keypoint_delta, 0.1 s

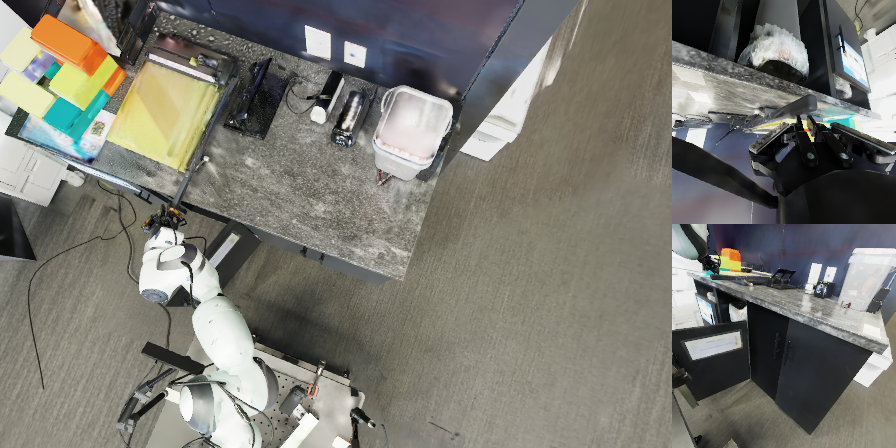R -537 1382 300, -17 56 81, -98 0 -21, 13. Camera 1833, 0 98 18, 100 0 0

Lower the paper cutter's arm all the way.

R503527495498504497506503500
